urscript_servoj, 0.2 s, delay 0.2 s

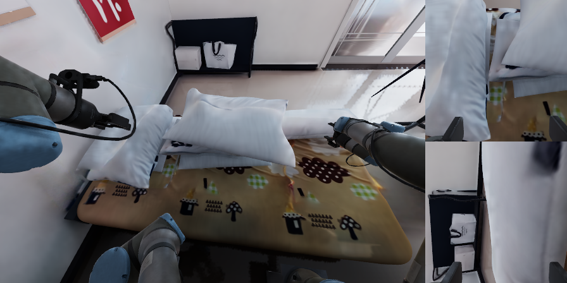R joints -112 -142 -68 -174 -123 -105, 781 -613 197, 91 19 -37, -35 -11 -93, 87. L joints -45 -54 -110 -85 72 40, 373 375 570, 49 1 -87, 3 -100 0, 88. Camera 68 -3 907, 62 11 -78, 12 -99 -5
servoj([-1.9497, -2.4800, -1.1886, -3.0442, -2.1426, -1.8385]) # right
rq_move(1) # right
servoj([-0.7795, -0.9365, -1.9280, -1.4807, 1.2554, 0.6936]) # left
rq_move(0) # left

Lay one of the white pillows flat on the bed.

servoj([-1.9054, -2.3989, -1.2887, -3.0076, -2.0621, -1.8155]) # right
rq_move(0) # right
